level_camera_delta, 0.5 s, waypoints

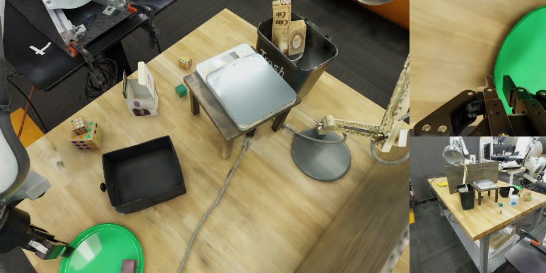R -298 592 34, 38 91 -18, 81 -42 -40, 16. Camera 618, 0 89 45, 100 0 0

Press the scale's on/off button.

R500498501500500500497
